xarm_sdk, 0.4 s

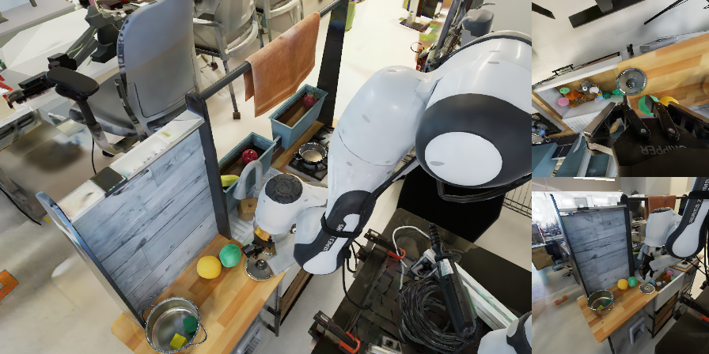R 579 61 94, 21 -6 -98, 24 97 0, 42. Camera 272 441 933, 41 -53 -74, -79 -61 0
arm.set_servo_cartesian([579.3, 61.1, 93.7, -179.8, 12.5, 166.2])
arm.set_gripper_position(421)

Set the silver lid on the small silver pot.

arm.set_servo_cartesian([581.1, 61.3, 62.3, -179.9, 12.6, 166.3])
